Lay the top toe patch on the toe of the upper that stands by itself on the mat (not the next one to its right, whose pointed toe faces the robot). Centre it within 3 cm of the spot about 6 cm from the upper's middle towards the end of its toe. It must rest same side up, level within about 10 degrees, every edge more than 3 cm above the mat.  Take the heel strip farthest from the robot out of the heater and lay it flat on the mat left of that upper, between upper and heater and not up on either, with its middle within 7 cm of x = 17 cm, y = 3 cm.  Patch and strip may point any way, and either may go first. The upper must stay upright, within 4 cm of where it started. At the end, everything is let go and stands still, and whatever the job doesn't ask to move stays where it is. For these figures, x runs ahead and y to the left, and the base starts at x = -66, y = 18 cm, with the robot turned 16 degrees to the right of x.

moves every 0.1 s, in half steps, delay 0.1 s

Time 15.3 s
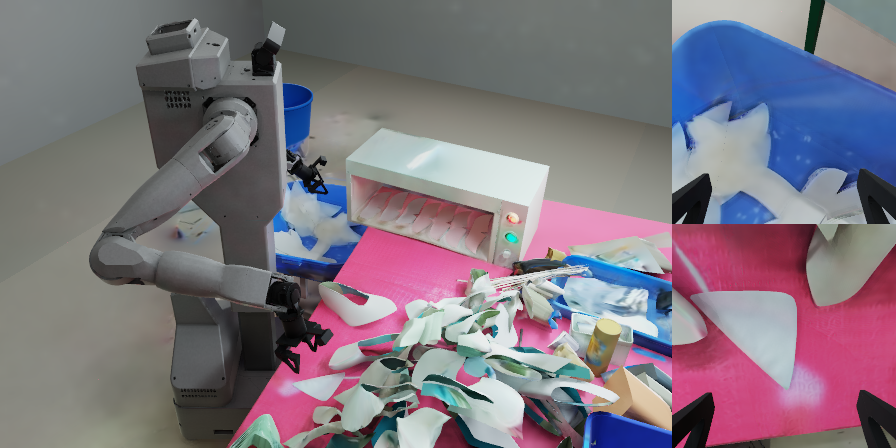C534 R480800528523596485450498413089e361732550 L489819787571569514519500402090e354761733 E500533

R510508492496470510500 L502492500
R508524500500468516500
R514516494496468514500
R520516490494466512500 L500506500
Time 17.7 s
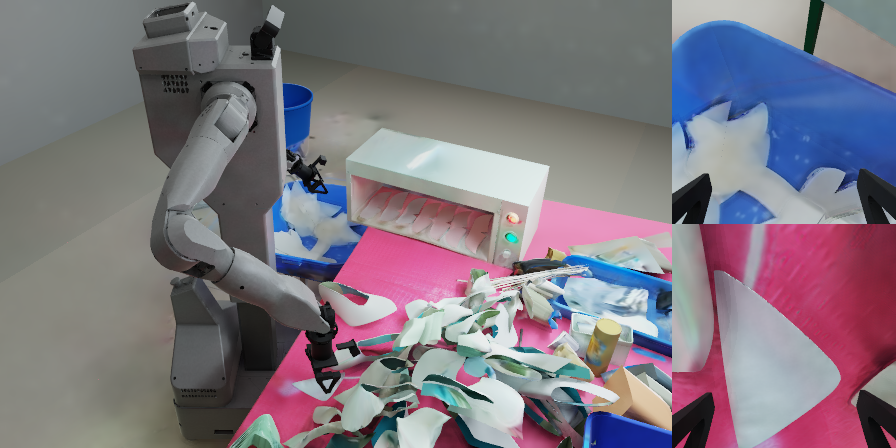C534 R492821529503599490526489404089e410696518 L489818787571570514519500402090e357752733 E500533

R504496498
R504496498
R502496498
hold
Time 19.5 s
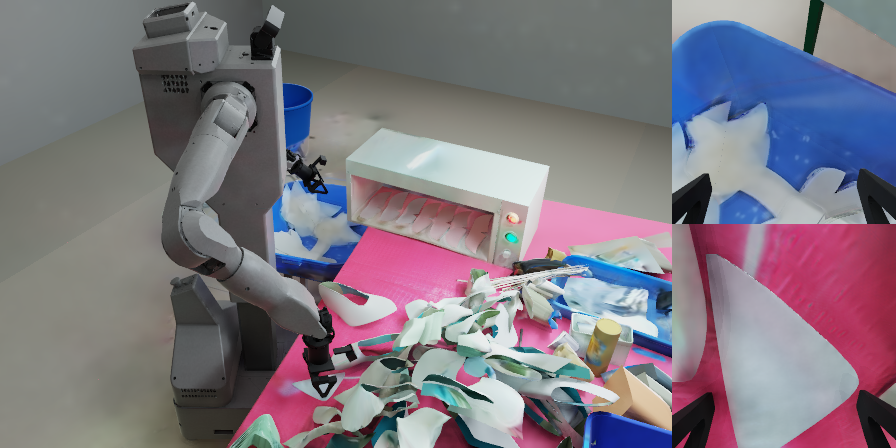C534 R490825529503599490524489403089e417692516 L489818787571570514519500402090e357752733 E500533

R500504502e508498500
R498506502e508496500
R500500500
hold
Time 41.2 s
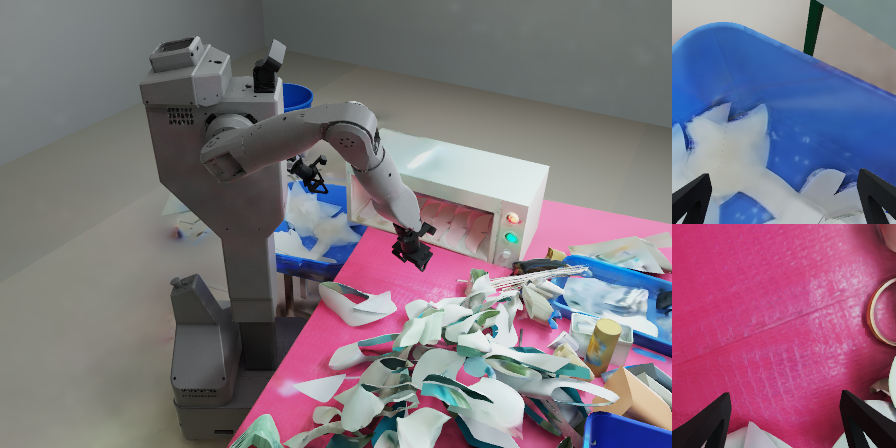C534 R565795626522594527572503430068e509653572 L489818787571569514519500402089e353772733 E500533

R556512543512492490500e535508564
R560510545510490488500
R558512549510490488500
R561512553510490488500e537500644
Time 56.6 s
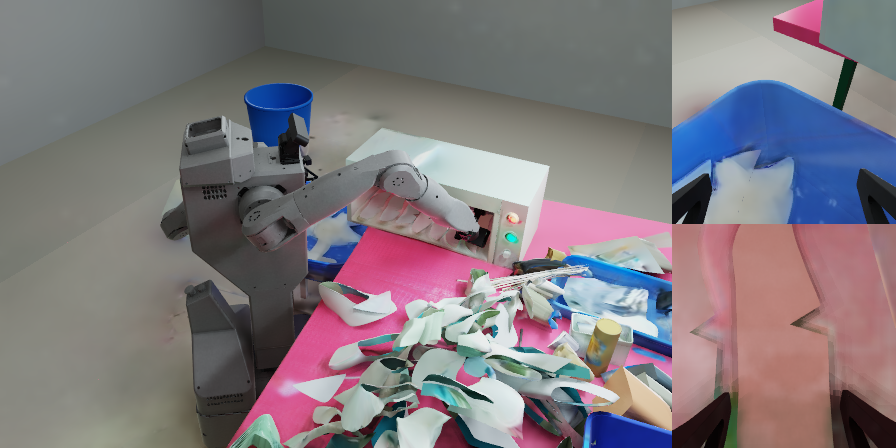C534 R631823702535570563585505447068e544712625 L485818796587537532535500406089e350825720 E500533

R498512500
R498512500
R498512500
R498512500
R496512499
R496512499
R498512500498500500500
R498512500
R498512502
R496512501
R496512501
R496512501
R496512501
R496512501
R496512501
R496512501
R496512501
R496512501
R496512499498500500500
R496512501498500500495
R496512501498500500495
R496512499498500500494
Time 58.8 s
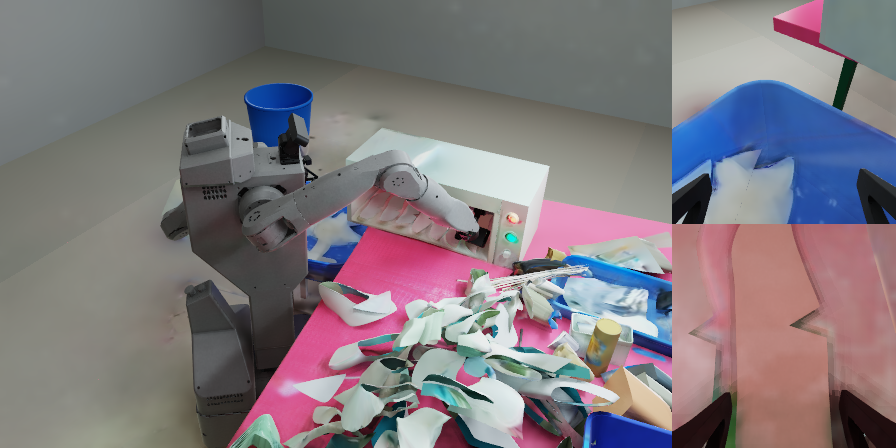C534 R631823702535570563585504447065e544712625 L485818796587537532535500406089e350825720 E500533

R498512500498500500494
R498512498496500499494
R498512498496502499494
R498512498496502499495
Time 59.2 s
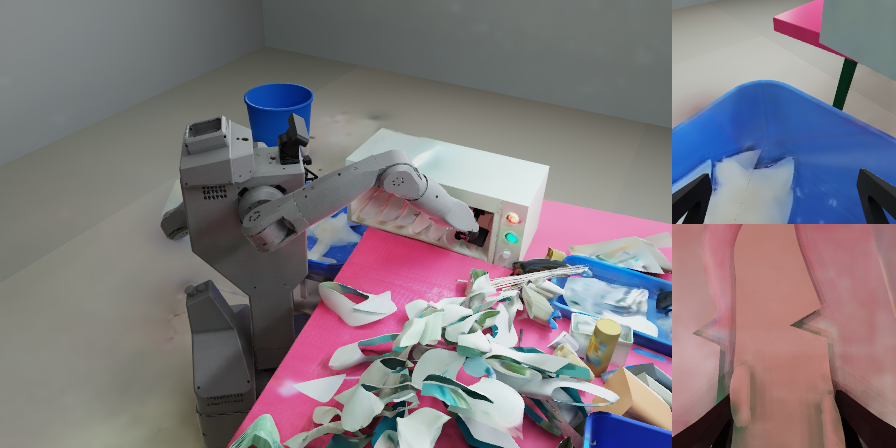C534 R631823703535570563585504448060e544712626 L485818796587537532535500406089e350825720 E500533

R498512498498502500495
R501502496498502500507
R499492496
R497482493e502506446
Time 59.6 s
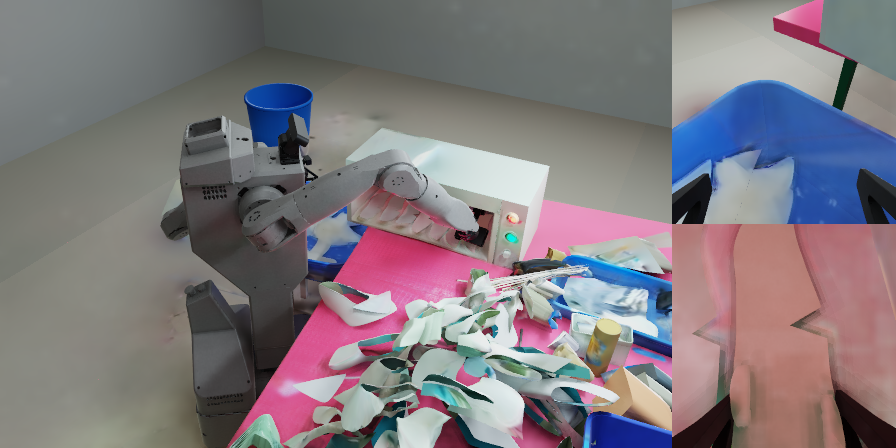C534 R631823703535570562585504447060e544712625 L485818796587537532535500406089e350825720 E500533

R494474489e501506427
R500478484e501506439
R512490476
R508498487
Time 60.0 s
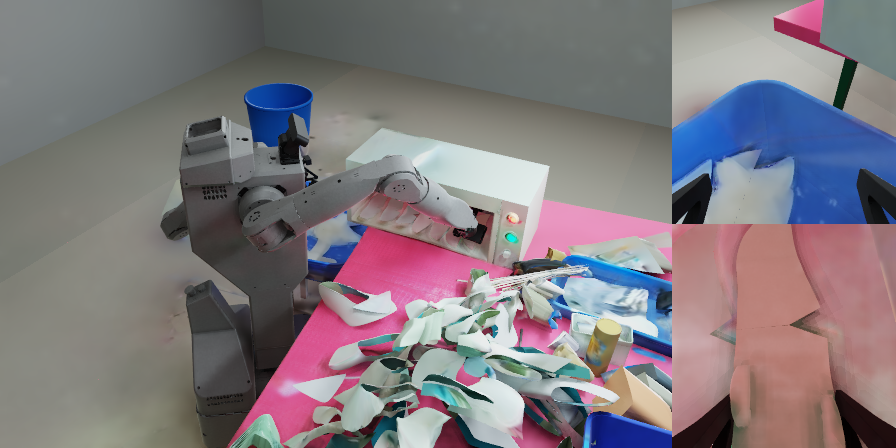C534 R630821701535571561585504447060e544712617 L485818796587537532535500406089e350825720 E500533

R501494506
R501494506
R502496502
hold
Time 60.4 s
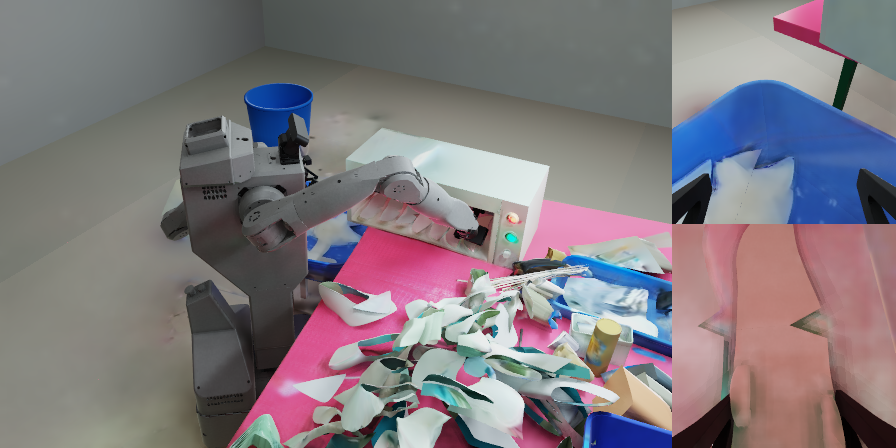C534 R630821700535571561585504447060e544712616 L485818796587537532535500406089e350825720 E500533

hold
R491496480
R482492463
R474492443e487492425
R475494429e486496409
R472496423e482496410
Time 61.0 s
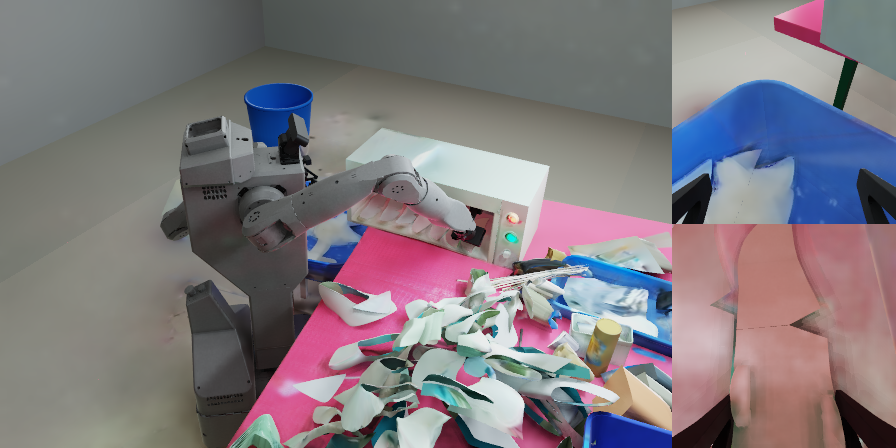C534 R626819695535571561586503448060e542709610 L485818796587537532535500406089e350825720 E500533

R468502420
R471494429
R470492434
R468488434
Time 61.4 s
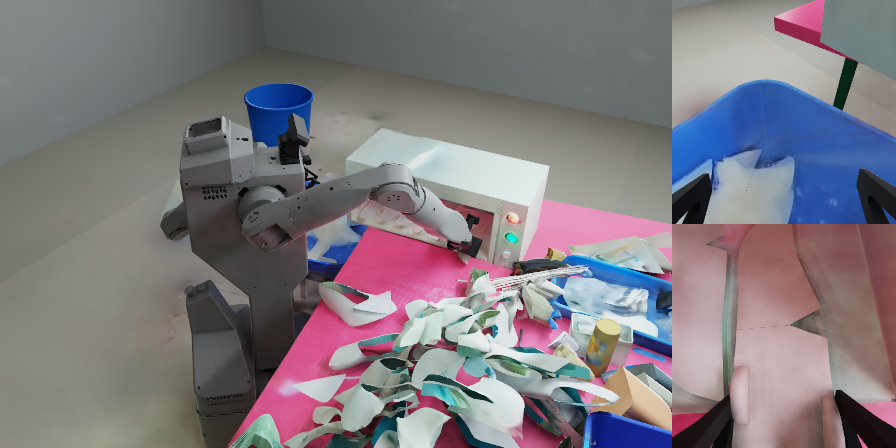C534 R619819680535571561585503447060e538707596 L485818796587537532535500406089e350825720 E500533

R468486434e468488432
R470486433e467490430
R468468422
R463448415
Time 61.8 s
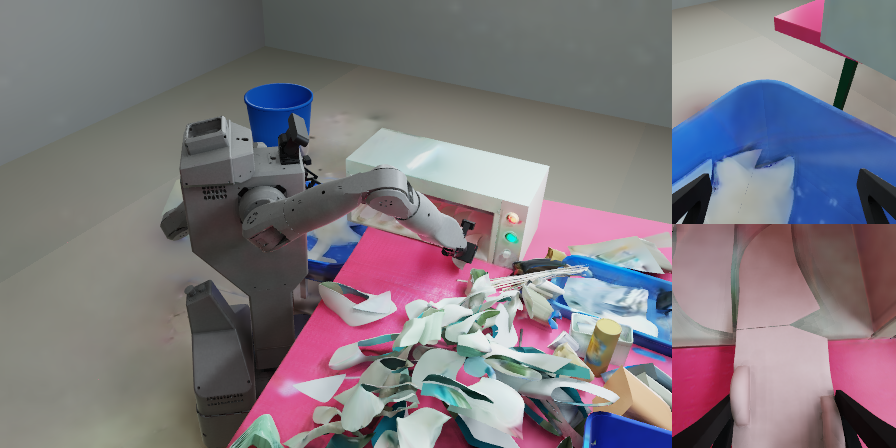C534 R614817670535571561585503448060e533704586 L485818796587537532535500406089e350825720 E500533

R456428422
R457420426
R444442459500506500500
R433462487498510502500e440474454
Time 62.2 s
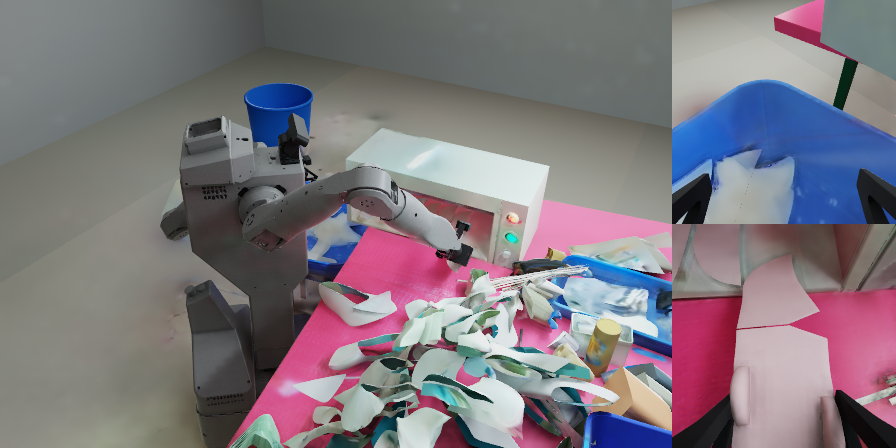C534 R604805652536571560584503446060e519695571 L485818796587537532535500406089e350825720 E500533

R428478505495510503500e453482464
R428492521497508504500
R435502528495512503500
R434508536493512505500
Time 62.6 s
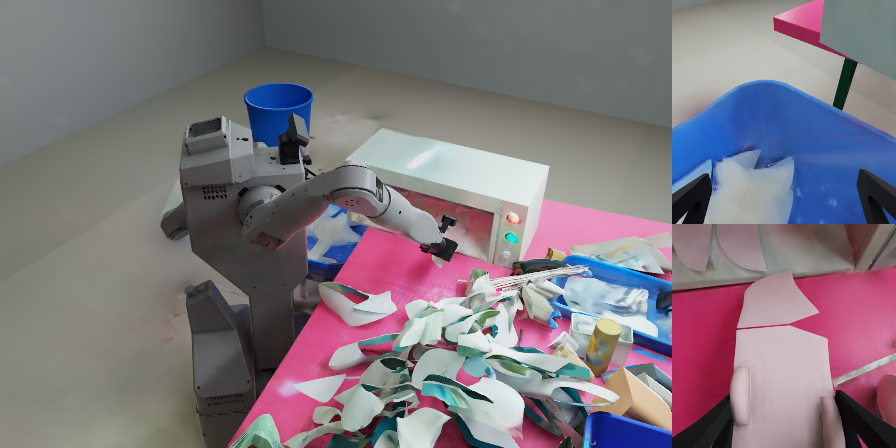C534 R591802652539574555579502439060e510690565 L485818796587537532535500406089e350825720 E500533

R429510540493510505500e495506491
R431510538493510503500e499518482
R430512534497512506500
R429520529495512507500
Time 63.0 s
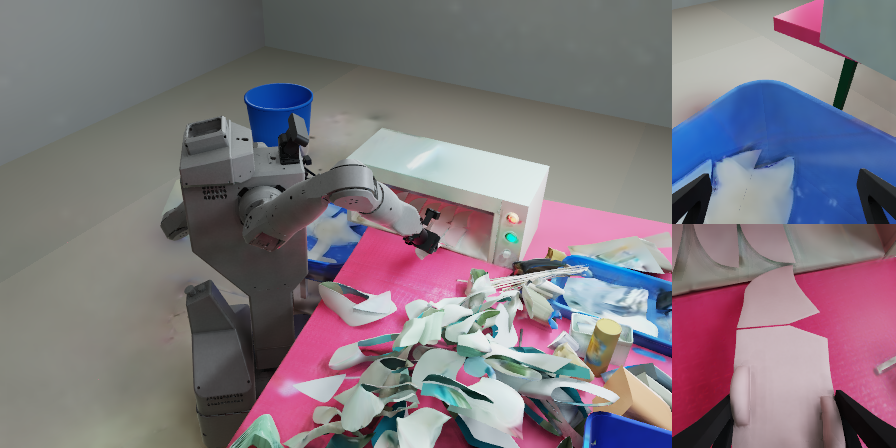C534 R579802660543577548574501433060e510690565 L485818796587537532535500406089e350825720 E500533

R428518535493510505500e515522496
R429512540495510505500e520532489
R426526523496514510500
R426534507492516511500
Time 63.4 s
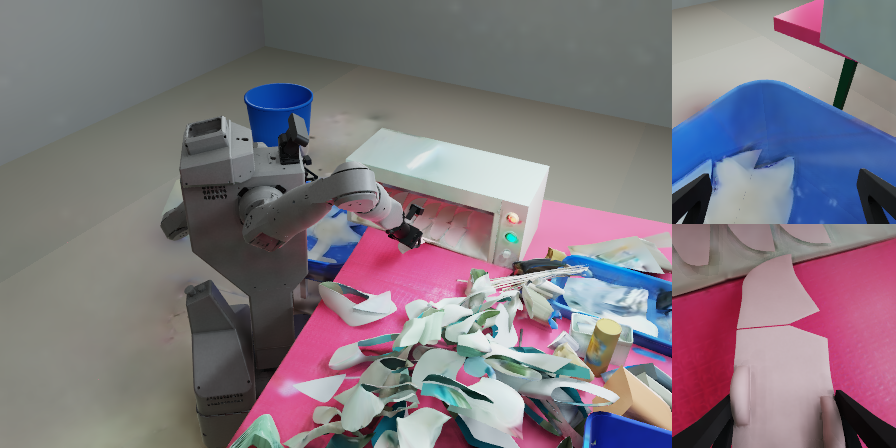C534 R566804667544580541568500427060e512693565 L485818796587537532535500406089e350825720 E500533

R425528515491512509500e537588459
R427534501492510511500e540658411
R427550474494516515500e536732374
R419558459491520519500e522764372
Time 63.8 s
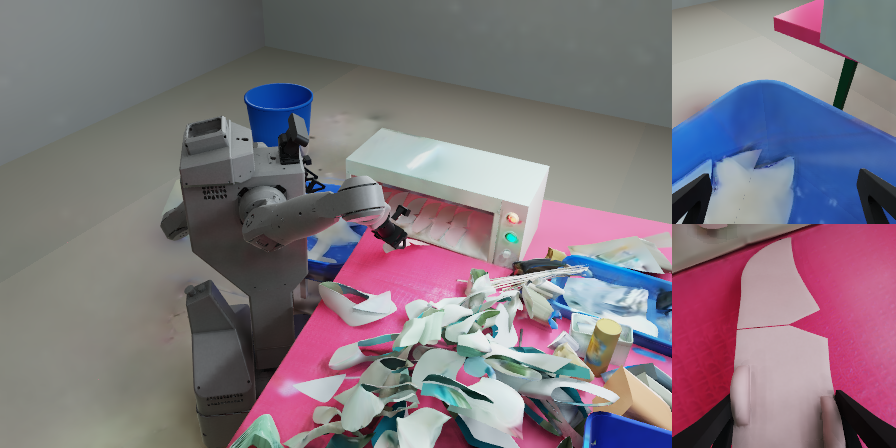C534 R555806670544583535564499423060e517700563 L485818796587537532535500406089e350825720 E500533

R410560452489520519500e517700402
R408564439487522520500e503664415
R410566431487522520500e505606442
R415566436487520520500e497584453 L496494501e497474493
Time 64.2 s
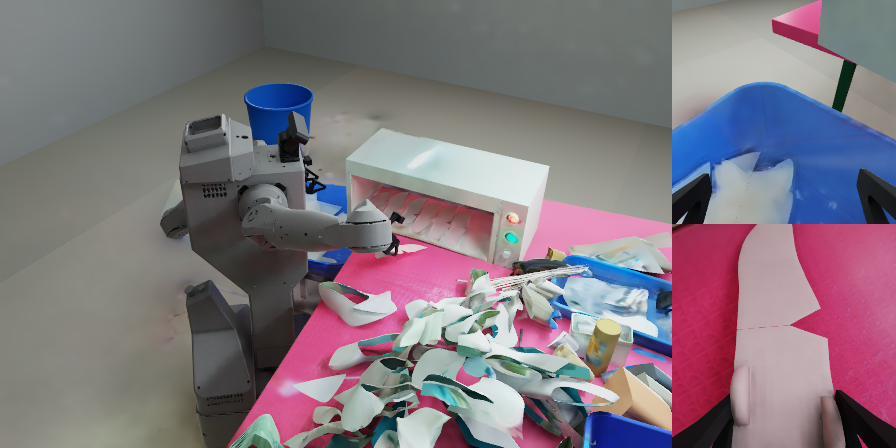C534 R548811667541586530559500419060e521718553 L486818796588536532534500406089e350823720 E500533

R434554453492514515500e495560469
R452532472496506510500e491532478 Le499494496
R476510486 L502504498
R486508488500502502500 L502506498
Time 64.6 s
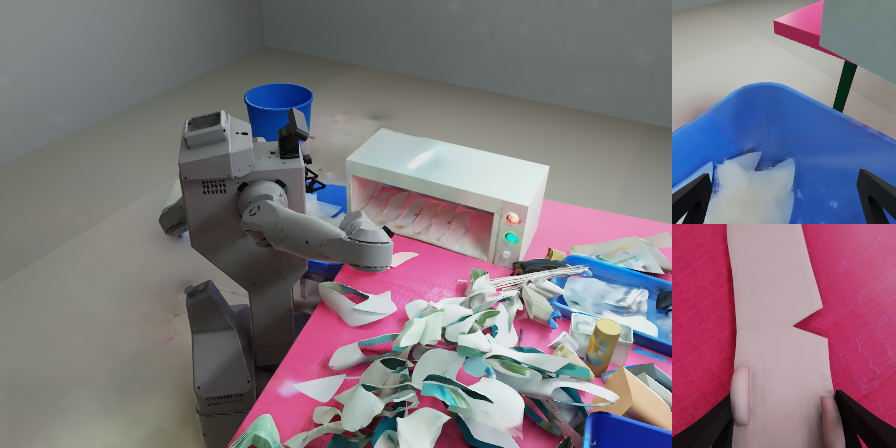C534 R536820659536591522552500415060e521728548 L485816796587536532535500406089e350820719 E500533

R487508490e500466512
R489508492e503452521
R490500496
R489502494
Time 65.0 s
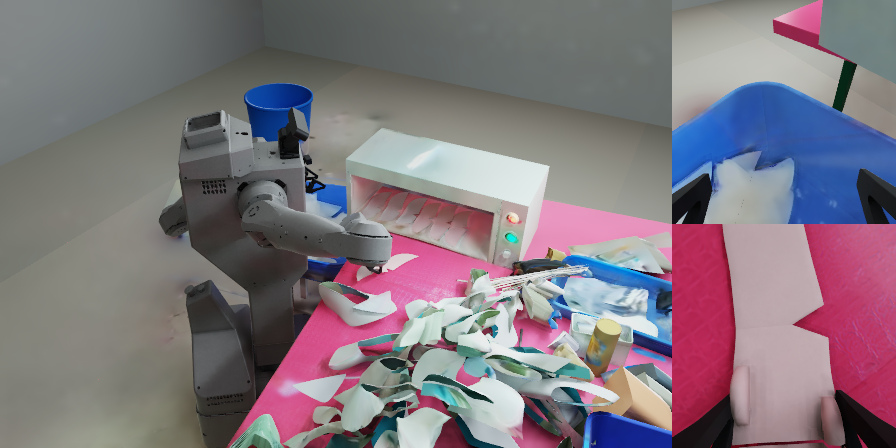C534 R534822656535591521551500414060e520724548 L485817796587537532535500406089e350820719 E500533

R487506492e499460518
R487508492e502446527
R494498497
R500496502
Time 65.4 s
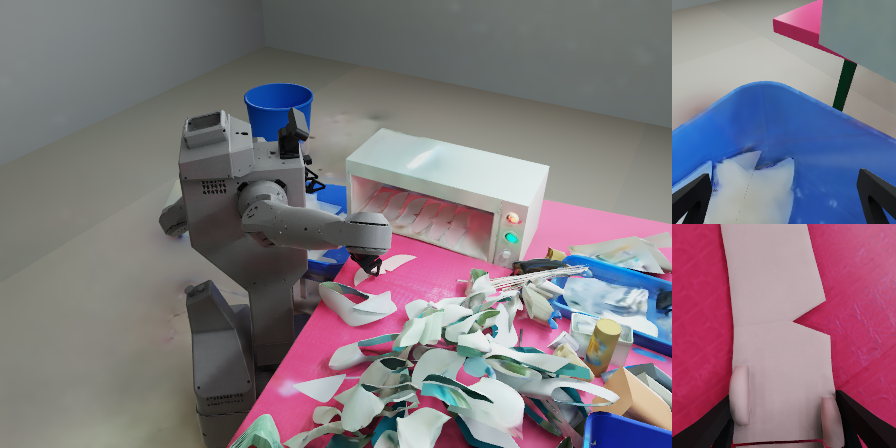C534 R532824654535591521550501414060e520718550 L485817796587537532535500406089e350820719 E500533

hold
hold
hold
hold
R498502500500500500516
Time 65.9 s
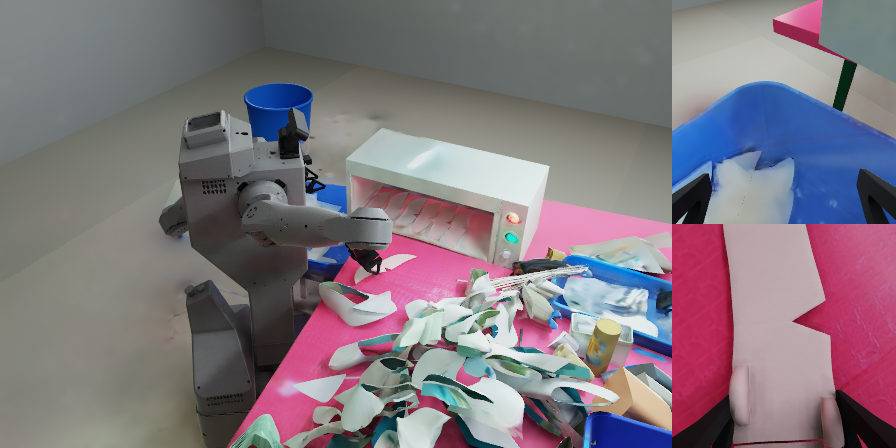C534 R533823655536591521552499414060e520716552 L485817796587537532535500406089e350820719 E500533

R498500500500500500516
R498500500500500500511
hold
hold
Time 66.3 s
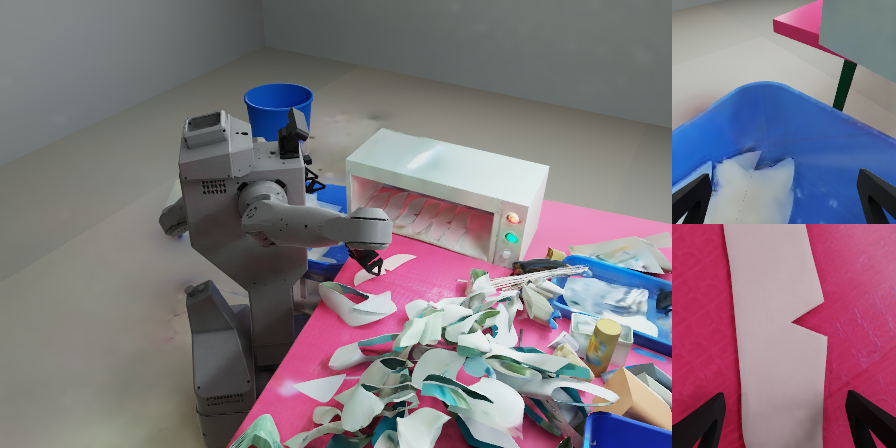C534 R532823655536591521552500414075e520716552 L485817796587537532535500406089e350820719 E500533

hold
hold
R500486500
R500470500
R500448500
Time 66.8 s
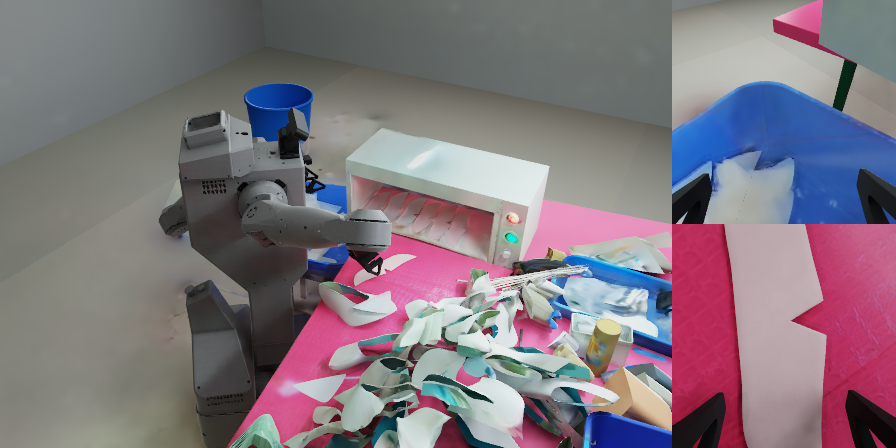C534 R532821655536591521552499415075e519718550 L485817796587537532535500406089e350819718 E500533

R497440493e469560438
R495426493e471510455 L498496502
R495418495504500499500 L496490501
R498442498498502502500 L498492500
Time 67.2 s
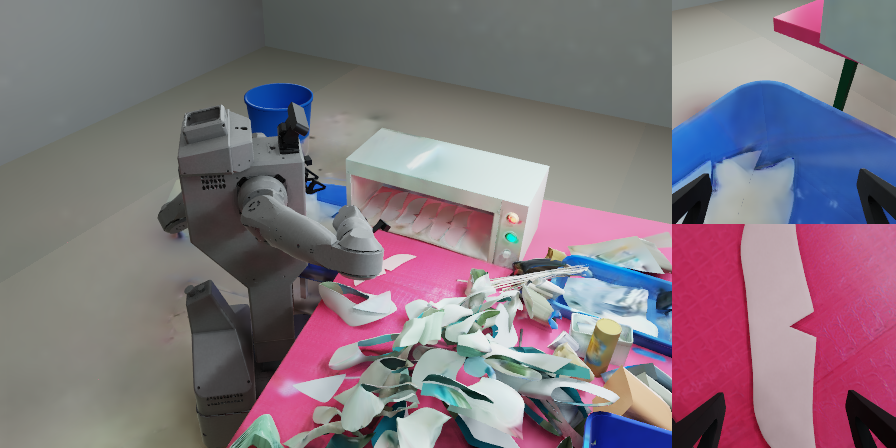C534 R532810655536590523552501414075e514727541 L486817796587536532535500406089e350814717 E500533

R500468500
R502484502 L498504500
R502494500 L500508498
R502498498 L500514498
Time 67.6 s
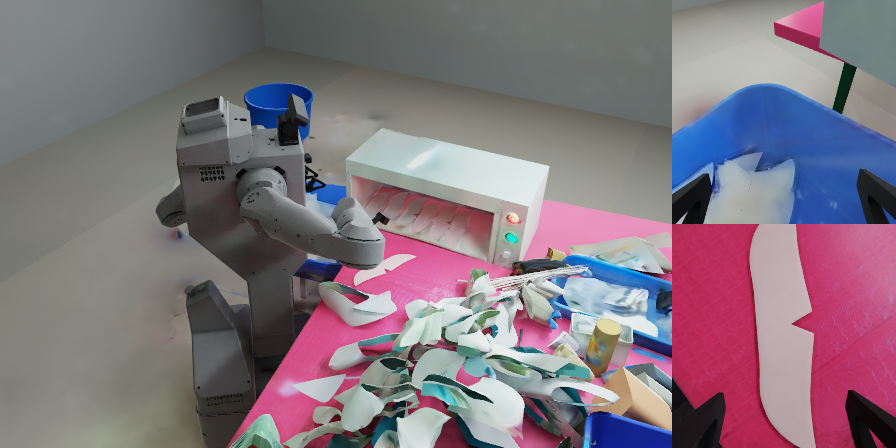C534 R531804655536591522552500415075e515720541 L485815796587536532535500406089e349807716 E500533

R504498499 L500512498
R504496501 L500504500
hold
hold
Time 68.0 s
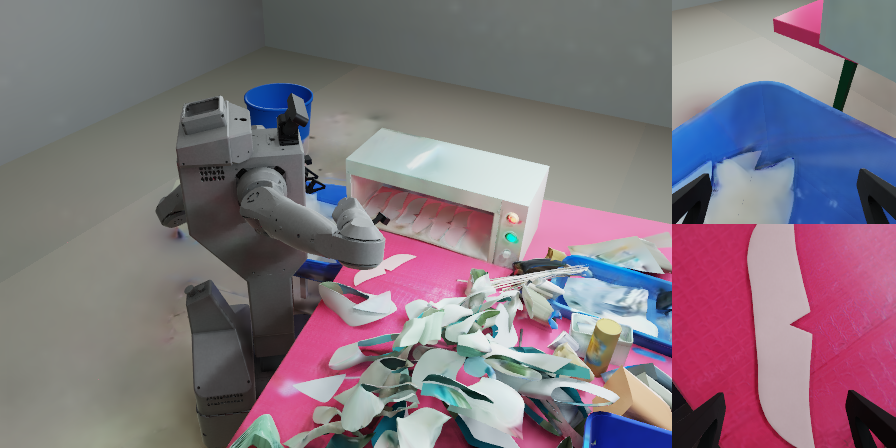C534 R532804655536591522552500415075e515720541 L485817796587536532535500406089e350807716 E500533

hold
hold
hold
hold
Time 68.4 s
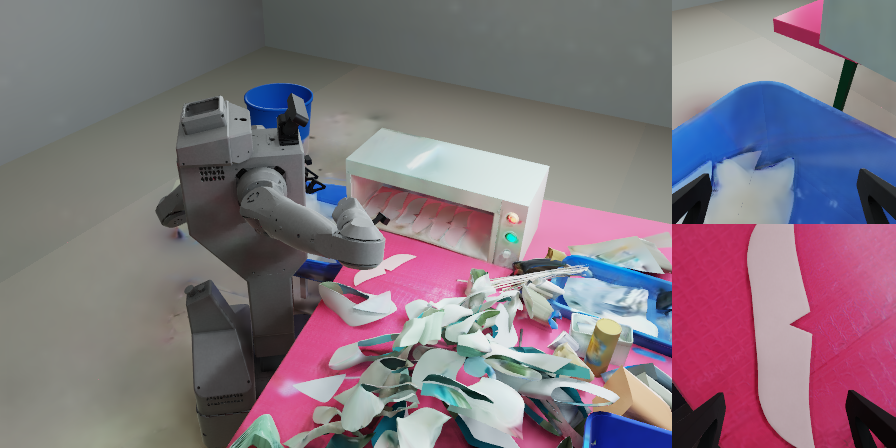C534 R532804655536591522552500415075e515720541 L485817796587536532535500406089e350807716 E500533

hold
hold
hold
hold
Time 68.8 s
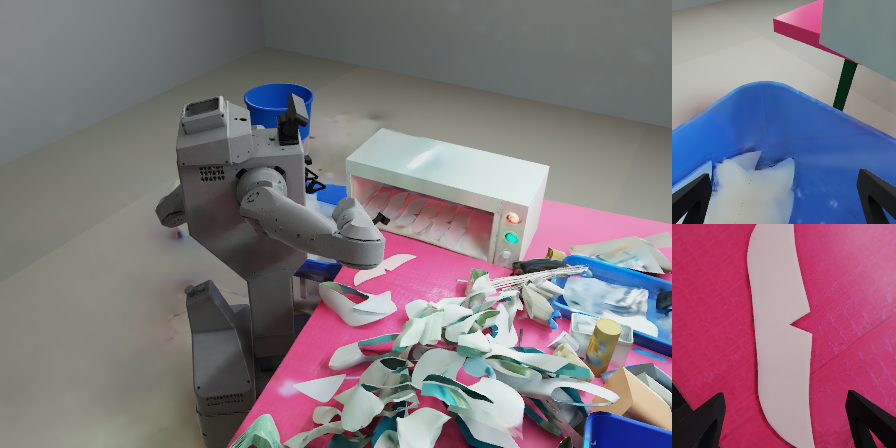C534 R532804655536591522552500415075e515720541 L485817796587536532535500406089e350807716 E500533

hold
hold
hold
hold
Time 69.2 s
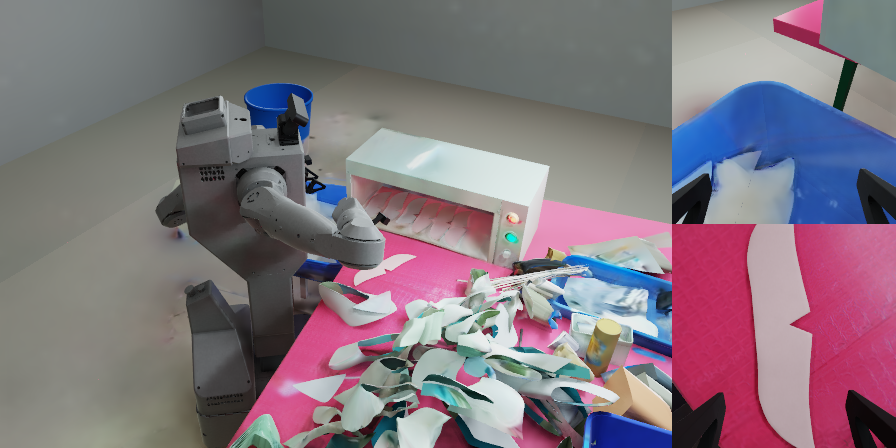C534 R532804655536591522552500415075e515720541 L485817796587536532535500406089e350807716 E500533

done
